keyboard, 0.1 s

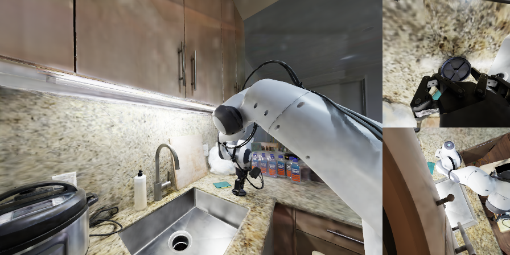R 308 426 800, -12 99 4, -62 -4 -78, 88. Camera 587, 0 -1 100, 100 2 0

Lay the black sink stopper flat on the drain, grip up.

> x1
